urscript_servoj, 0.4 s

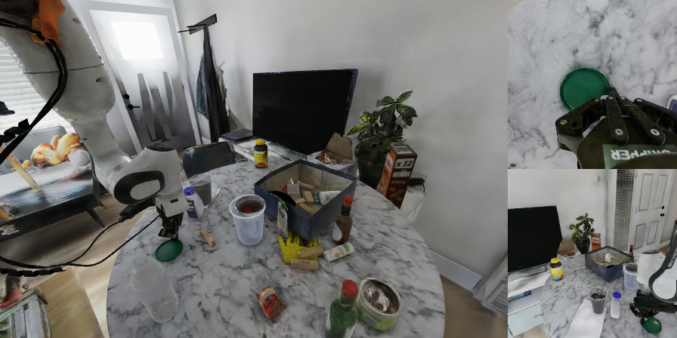R joints 16 30 9 -141 23 169 57, 393 192 17, -10 12 -99, 84 54 -2, 3. Camera 227 -353 524, 66 58 -47, 63 -77 -7
servoj([0.2711, 0.5219, 0.1589, -2.4642, 0.4043, 2.9448, 1.0010])
rq_move(247)

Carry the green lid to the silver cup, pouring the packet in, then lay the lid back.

servoj([0.2456, 0.5510, 0.1789, -2.4343, 0.4368, 2.9589, 0.9737])
rq_move(255)
